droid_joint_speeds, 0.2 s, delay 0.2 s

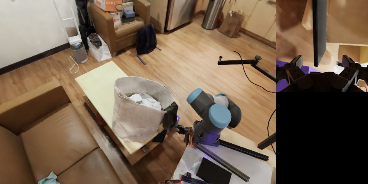R joints -321 37 71 -136 -44 112, 106 -314 -578, 93 -18 -33, 32 -7 95, 85. Camera 347 519 1032, 11 -61 -79, -98 -18 0

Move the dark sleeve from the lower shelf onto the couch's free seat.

[0.03, 0.08, -0.14, 0.10, 0.05, -0.02, 0.47]
